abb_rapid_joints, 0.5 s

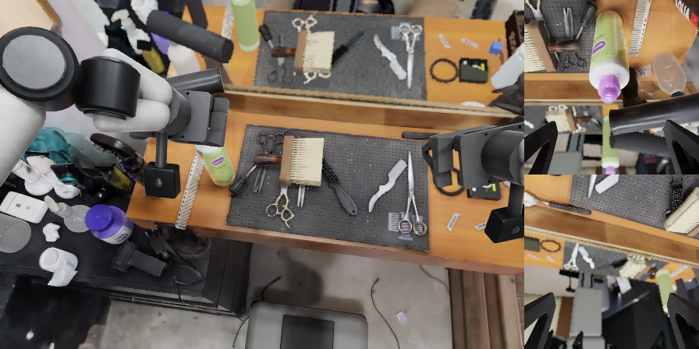R joints -61 85 -34 -141 -47 -50 -46, 388 -137 265, 55 18 -82, -32 95 -1, 89. L joints -57 89 -29 -123 -25 -63 -62, 387 257 261, 34 0 -94, 1 100 0, 89. Camera 125 80 726, 38 11 -92, 13 -99 -7
T_ROB_R: MoveAbsJ [-60.9,85.0,-34.2,-141.3,-47.0,-50.2,-45.5], vmax, fine, tool0;
T_ROB_R: g_MoveTo 89.4;
T_ROB_L: MoveAbsJ [-56.8,89.5,-29.0,-123.3,-24.8,-63.5,-62.3], vmax, fine, tool0;
T_ROB_L: g_MoveTo 89.3;

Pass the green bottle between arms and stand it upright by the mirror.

T_ROB_L: MoveAbsJ [-53.5,88.3,-29.2,-124.5,-29.3,-61.2,-60.8], vmax, fine, tool0;
T_ROB_L: g_MoveTo 54.6;
